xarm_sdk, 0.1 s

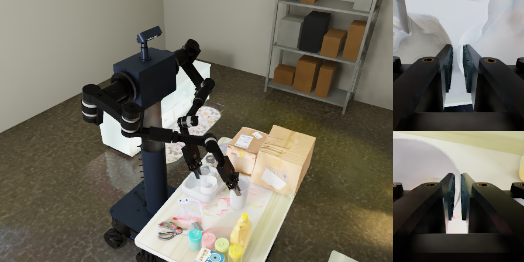R 666 -104 129, 44 14 -89, 29 -96 0, 6. L 370 -30 41, 35 -2 -94, -3 -100 1, 12. Camera 1215 -1298 1400, -46 68 -56, 83 56 0
right.set_servo_cartesian([666.4, -104.2, 129.1, -179.7, -27.6, 16.8])
right.set_gripper_position(62)
left.set_servo_cartesian([369.6, -29.5, 40.8, 179.5, -20.3, -1.8])
left.set_gripper_position(118)

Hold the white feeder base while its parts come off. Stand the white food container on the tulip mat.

right.set_servo_cartesian([669.8, -101.7, 127.2, -179.8, -27.9, 16.9])
right.set_gripper_position(0)
left.set_servo_cartesian([369.4, -29.6, 40.8, 179.5, -20.2, -1.9])
left.set_gripper_position(33)
